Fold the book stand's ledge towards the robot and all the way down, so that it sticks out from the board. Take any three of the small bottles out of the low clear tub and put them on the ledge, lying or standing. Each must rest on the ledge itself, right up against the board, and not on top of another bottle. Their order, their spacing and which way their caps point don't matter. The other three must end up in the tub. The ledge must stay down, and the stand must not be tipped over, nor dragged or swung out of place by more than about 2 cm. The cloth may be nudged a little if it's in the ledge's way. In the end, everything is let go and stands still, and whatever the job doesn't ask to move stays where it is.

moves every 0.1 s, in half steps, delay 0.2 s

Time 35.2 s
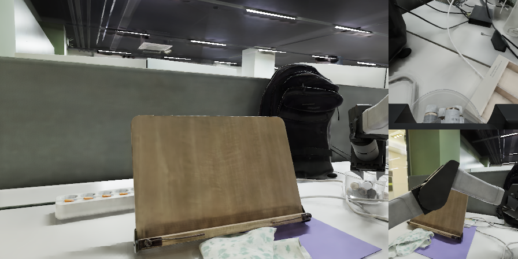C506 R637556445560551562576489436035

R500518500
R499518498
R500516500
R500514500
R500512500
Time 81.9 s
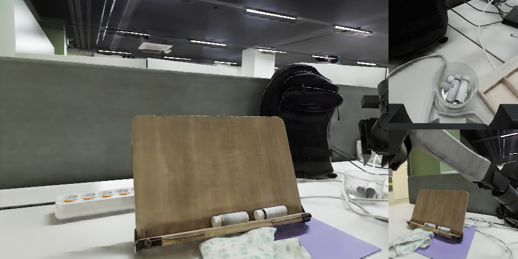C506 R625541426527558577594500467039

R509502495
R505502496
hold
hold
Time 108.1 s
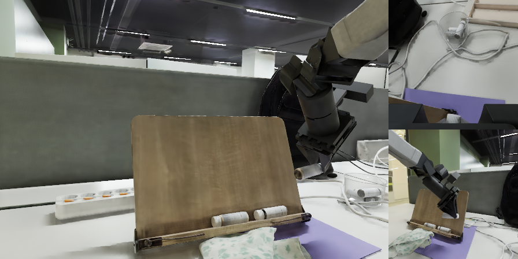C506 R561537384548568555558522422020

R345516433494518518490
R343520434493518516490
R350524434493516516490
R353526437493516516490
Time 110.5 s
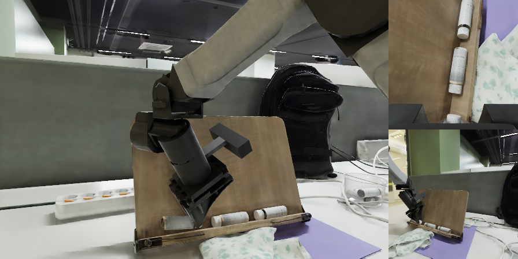C506 R501560370538580546549525416020

hold
R502500499500500500514
R502500499500500500511
R502500499500500500509
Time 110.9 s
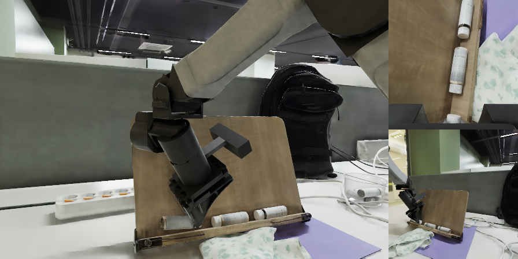C506 R501560370538580546549525416021

R502500499500500500495
hold
hold
hold
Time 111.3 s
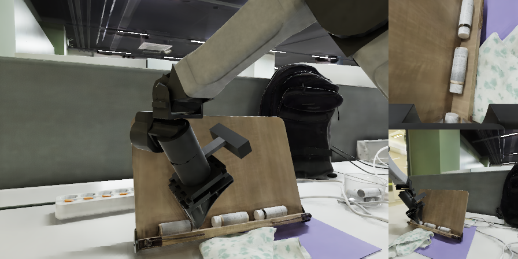C506 R501560370538580546549525416028

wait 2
R507470487
R513440474
R532408469500498497511
R547382469502496499511
R593396491504488492506
R635426511503480485500
R673458535501476476500
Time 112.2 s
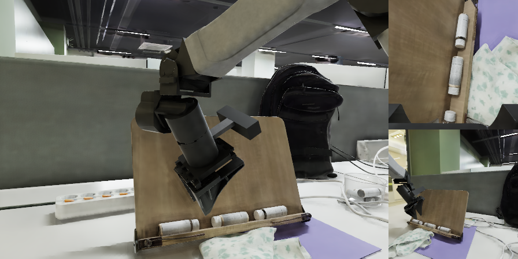C506 R506546367536580548549527417041

R679468555505472475500
R665466567511466476500
R654460568514460476500
R650456574514458476500
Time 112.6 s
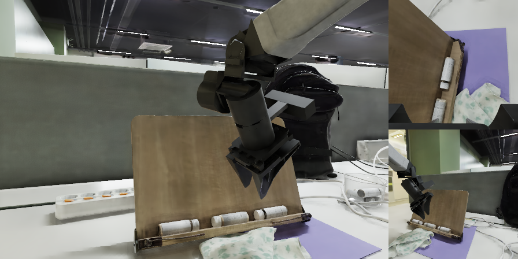C506 R540543372541577549557520420040

R650456574512456477500
R649460572511454476500
R648462570511454476500
R644466576510452474500
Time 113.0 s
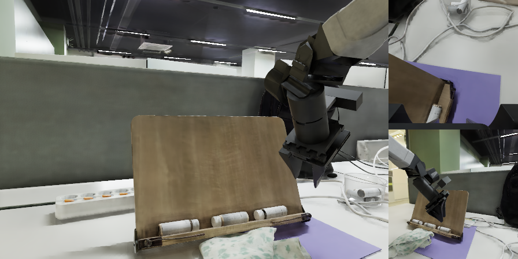C506 R564539380542572555566517427040

R642468583510450474500
R637480595508450472500
R633492606506450472500
R622500625507450471500
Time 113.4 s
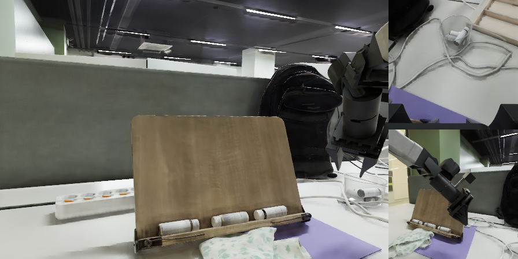C506 R594538391539567563579511439040

R619498633510450471500
R601496624511456476500
R587494607511462478500
R565492583509470482500
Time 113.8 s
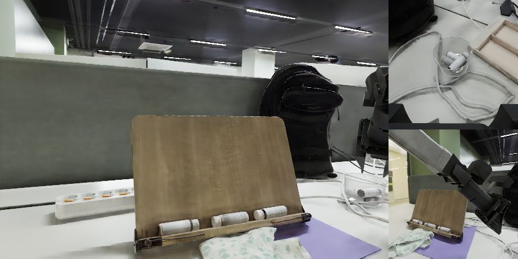C506 R613542407534563570588505452040

R553492571506478485500
R531492547504484489500
R516494529502490493500
R504496512501492494500
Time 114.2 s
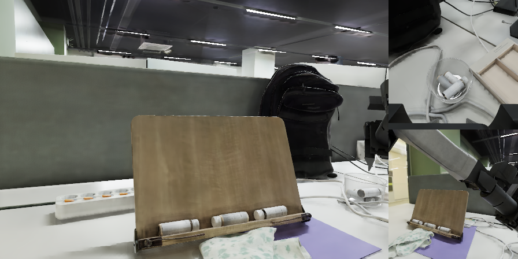C506 R623542418530559575592502462040

R503496510499494496500
R505496509
R505496509
R505498506
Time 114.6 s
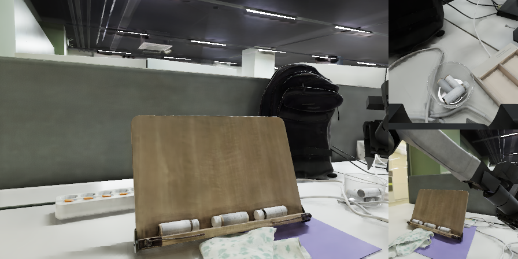C506 R623541419529558576593501464040

R503504500
R502506499
R500506497
R500504497
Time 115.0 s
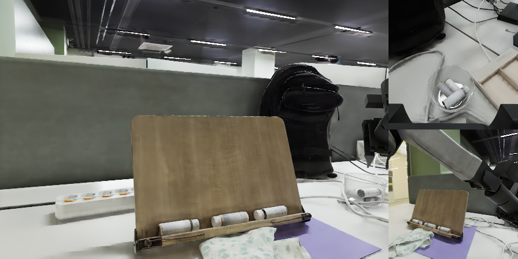C506 R623541420529558576594500465040

hold
hold
hold
hold
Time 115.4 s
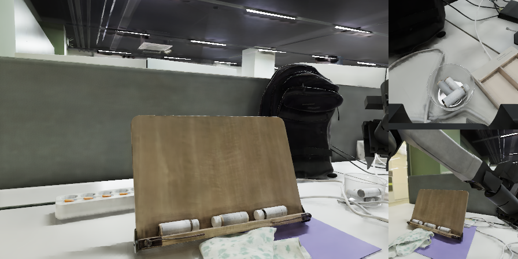C506 R623542419529558576594499465040

R492504528507494499493
R481512556510488497493
R481512556510488497490
R475512567515486496500
R467504573516482495495
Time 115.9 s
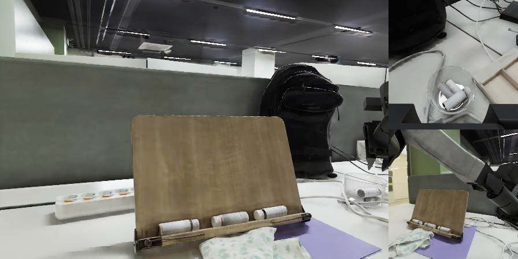C506 R624544424527557577594500467031

R468492572519484495505
R469490569518484493500
R473490558516486495500
R477490555515486496500
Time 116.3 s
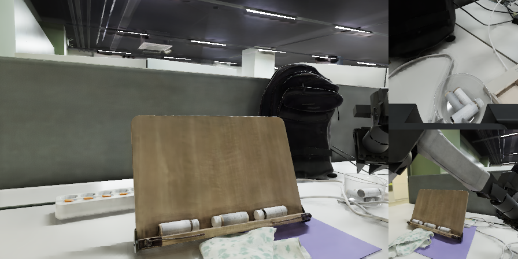C506 R620547433522553582596500474026

R480494548513488497500
R479496540512490496500
R480494532510492497500
R480498526507492496500
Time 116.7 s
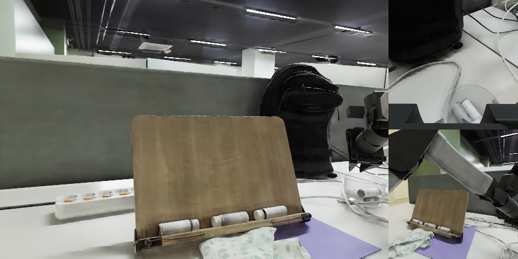C506 R619548438519550584597500478026

R481500524507494496500
R485504523507494496500
R484508521509494498500
R484506521509494498500
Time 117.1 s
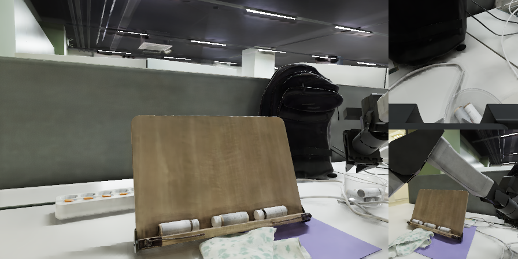C506 R618550440518549585598500479026

R484500518507496496500
R484494515506496498500
R486492514506496498500
R486492514506496498500
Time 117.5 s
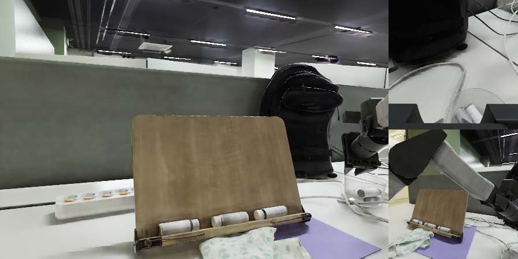C506 R618551441517549586598500480026

R487492513506496498500
R488494510506498498500
R491496508
R495500504
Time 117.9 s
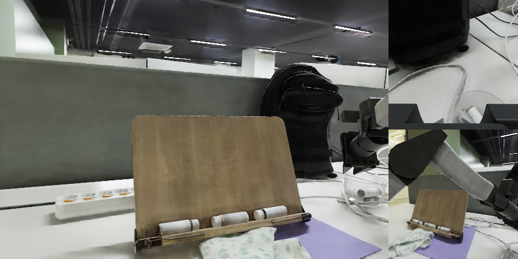C506 R617550442517547587598500481026

R500504497
R503508495
R505508493
R505510493
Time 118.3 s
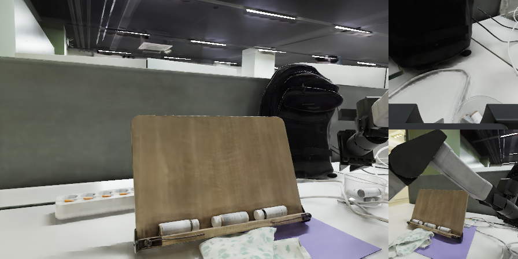C506 R616549443516545588598500482026

R502510493
R501510494
R501510494
R502506496
R500504497
hold
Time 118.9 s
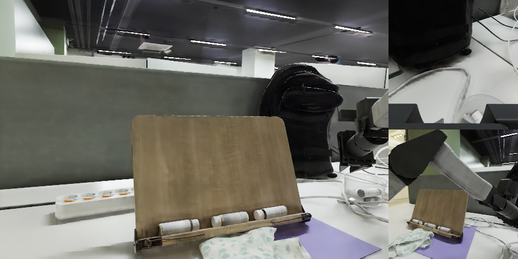C506 R616550443516545588598500482026

hold
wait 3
R500506500498500501495
R498512501498500501495
R498518501498500501495
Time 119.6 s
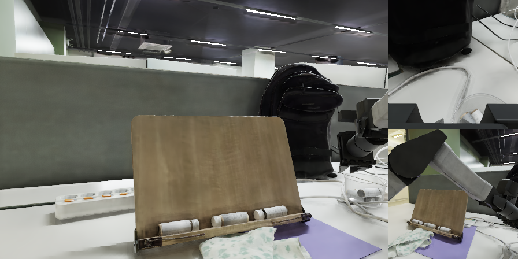C506 R616550443516546587598500482021

R498522501
R501514502
R500512503
R499510506
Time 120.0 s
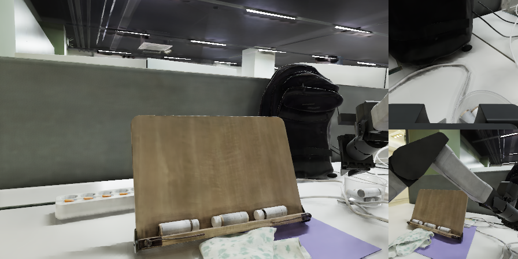C506 R616554442516548587598500482018

R499506506
R501504504
hold
R501498504504500499495
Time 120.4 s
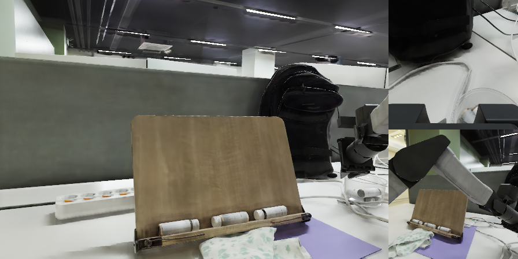C506 R616555442516548586598500482018

R501498504503500500495
R501500502502500499495
R500500500500500500495
R500498500500500500495
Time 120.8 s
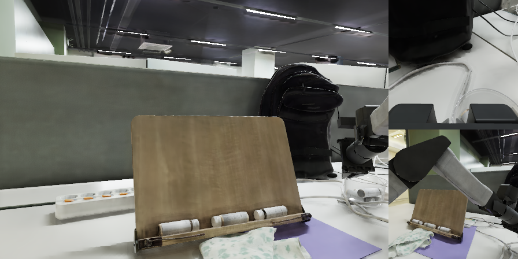C506 R616555443516546587598500482008

R500498500500500500496
hold
hold
hold
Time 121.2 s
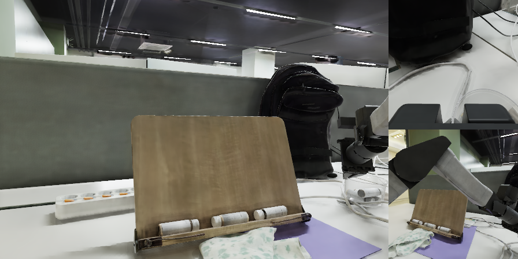C506 R616555443516546587598500482003

R500500500500500500508
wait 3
R504500505500504500500
R506498511500506500500
R510498515500510500500
R512498518500514500500
R512498518498514501500
R511498517498514501500
R511498517498514501500
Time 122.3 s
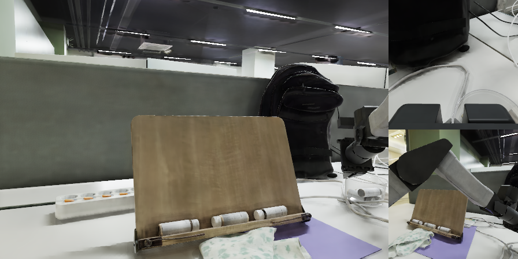C506 R617555445521545587597500477003

R511498517498516501500
R511498517498516501500
R510498515498516501500
R510500515497514503500
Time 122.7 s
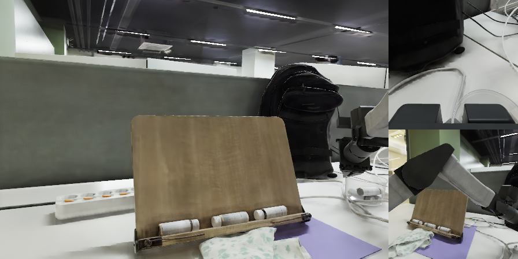C506 R619555448526545586596500471003

R510500515497514503500
R511500514496514501500
R510500512496516501500
R510500512497516500500
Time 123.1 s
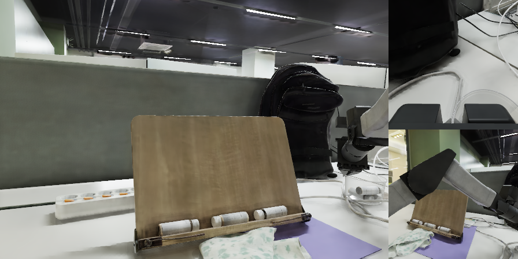C506 R620555451531545584594500466003

R510500512498516501500
R512500511498514501500
R513500513497514503500
R513500513496514501500
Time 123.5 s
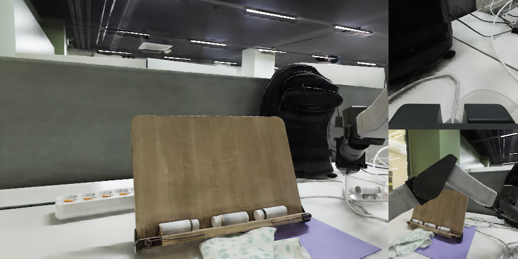C506 R622555453536545582591500459003

R512502511496516501500
R509502508496516501500
R508502509496514501500
R505502503497510503500
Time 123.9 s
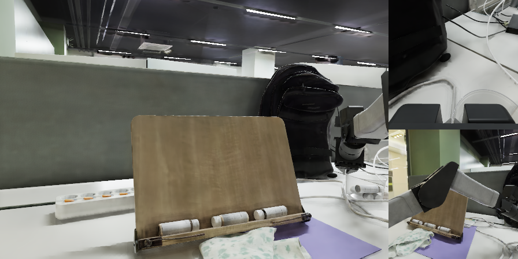C506 R624555456542545579588500453003

R503502500497508503500
R501502494496504501500
R501502494
R499502496
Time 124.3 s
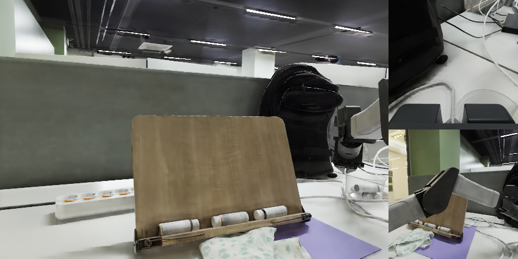C506 R624555457544545578587501451003

R499502496
hold
hold
hold
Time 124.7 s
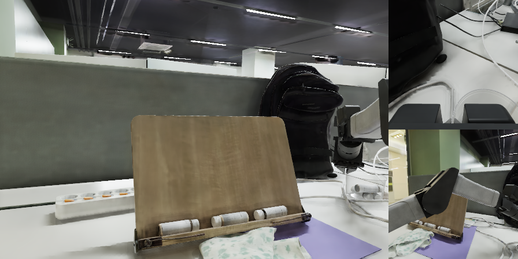C506 R624555456544546577587500450003

hold
R500500500500500500523
R500500500500500500523
R500500503501500502515
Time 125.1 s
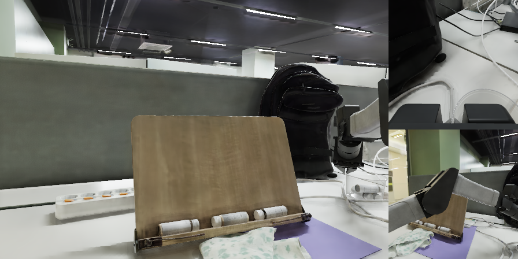C506 R624555456545547576586500450011

R500496503
R501494504
R500492503
R500492503
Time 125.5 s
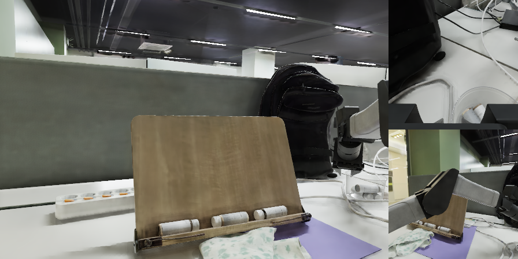C506 R624556456545548576586500449027

R500476503
R500460503
R498444501
R500430500
R498438481500498500507
R497446464496496501507
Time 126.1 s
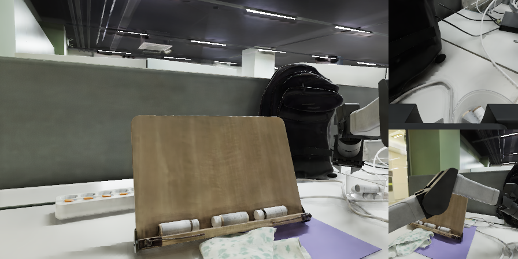C506 R625552456545547576586500449027

R496456444493494504505
R495446440497490503500
R498440432501488502500
R506434425503488500500
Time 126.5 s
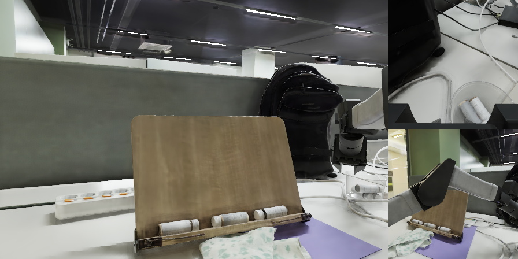C506 R621553447541556572587498451034

R512434423504488499500
R511436421503486500500
R506444441504488499500
R502450442504486499500
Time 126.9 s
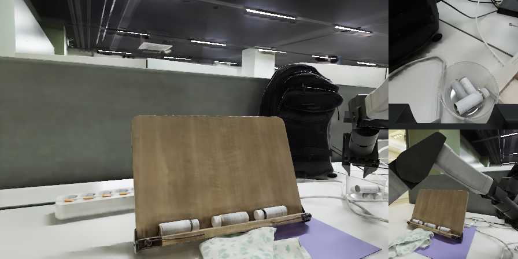C506 R622551434538560571589499454034

R499454442504486499500
R498458437502486499500
R503456459503490497500
R506454469506490498500
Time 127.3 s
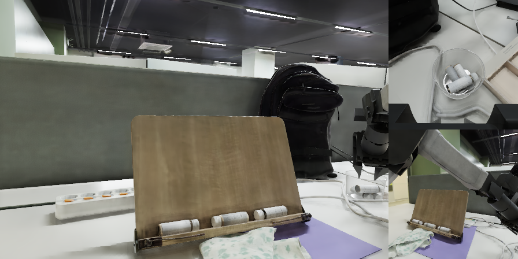C506 R621550423533563570591500458034

R502460470506490498500
R499466464503490497500
R502466467503492497500
R505464475505492496500
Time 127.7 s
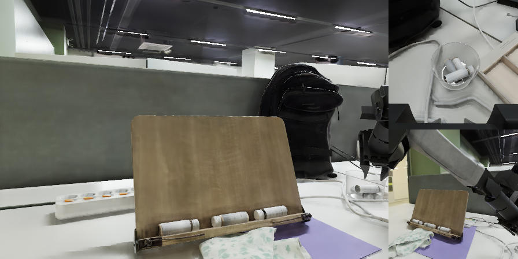C506 R621549419530564570592500460034

R504464476505494496500
R503466475503494497500
R503466475503494497500
R503468475503494497500
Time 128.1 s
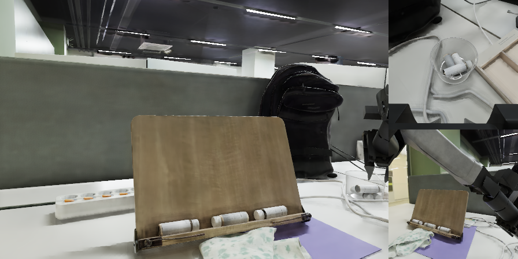C506 R621548416529565570592500461034

R504470479503494497500
R503472485503496497500
R503474487503496497500
R501474489
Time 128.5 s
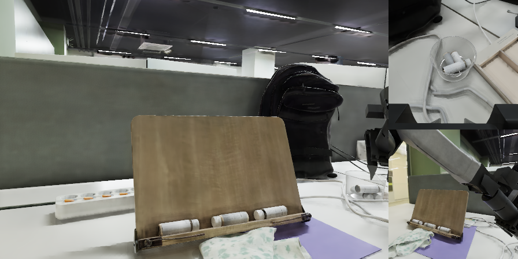C506 R621547414528565570593500462034

R501474489
R503474487
R502476490
R503482495
R502496496
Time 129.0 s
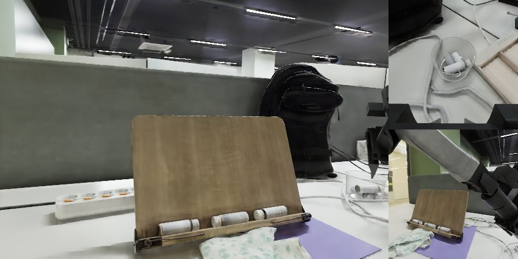C506 R622545413528564572593500463034

R497506497
R497508497
R499506498
R500504500
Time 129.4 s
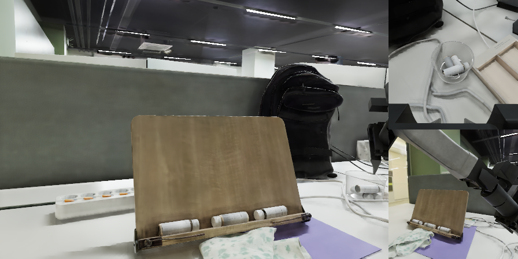C506 R622544413528563572593500464034

R500504500
R500504500
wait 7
R508528516500498500480
R517550533500494500480
R520564543500494500491
R526570554502492499509
R528562560506490498500
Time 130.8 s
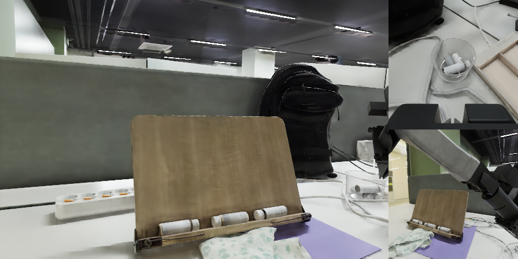C506 R622550414526566571594500465016

R528538563511490494500
R524532555512492496500
R521532545511494494500
R516532536511496494500
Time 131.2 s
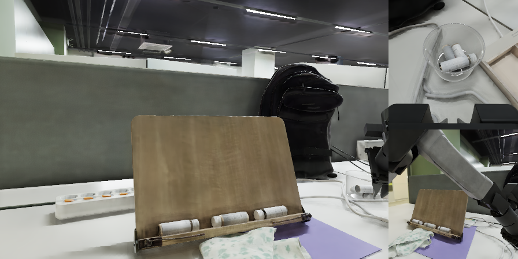C506 R625562420523567570595500469014

R514534530509498495500
R514528530509498495500
R515522531509498495500
R519510536507498496500
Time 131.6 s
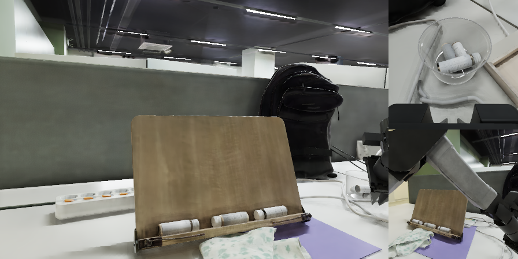C506 R626568422523567571595500469014

R522500539507500496500
R523490541509500498500
R522494534506500498500
R519504526
